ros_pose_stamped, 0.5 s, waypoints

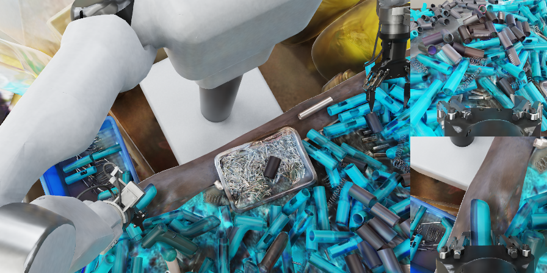R 223 -370 41, -5 13 -99, 92 38 0, 37. L 298 315 154, 79 -25 -56, -28 -96 3, 88. Camera 274 -195 973, -15 7 -99, 45 89 0
right_pose: {position: {x: 0.2233, y: -0.3700, z: 0.0415}, orientation: {x: -0.554, y: -0.830, z: -0.038, w: 0.057}}
right_gripper: {position: 0.0366}
left_pose: {position: {x: 0.2983, y: 0.3145, z: 0.1538}, orientation: {x: 0.877, y: -0.116, z: 0.460, w: 0.079}}
left_gripper: {position: 0.0878}

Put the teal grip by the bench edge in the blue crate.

right_pose: {position: {x: 0.2121, y: -0.3706, z: 0.0738}, orientation: {x: -0.553, y: -0.830, z: -0.037, w: 0.058}}
right_gripper: {position: 0.0000}
